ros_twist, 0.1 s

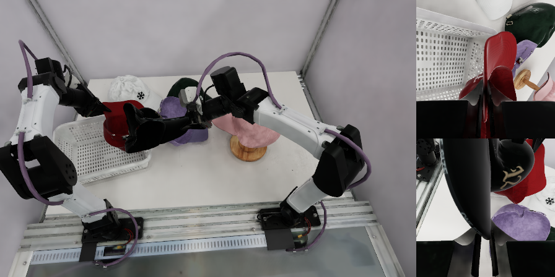R 243 41 265, -8 93 -37, 95 18 26, 10. L 367 321 217, 53 -29 -80, 42 -73 54, 4. Camera -190 -9 841, 55 -3 -84, -7 -100 0

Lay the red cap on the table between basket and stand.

right_twist: {linear: {x: -0.002, y: -0.009, z: 0.036}, angular: {x: -0.01, y: -0.02, z: 0.05}}
right_gripper: {position: 0.000}
left_twist: {linear: {x: 0.004, y: 0.005, z: -0.001}, angular: {x: -0.02, y: 0.03, z: 0.00}}
left_gripper: {position: 0.000}
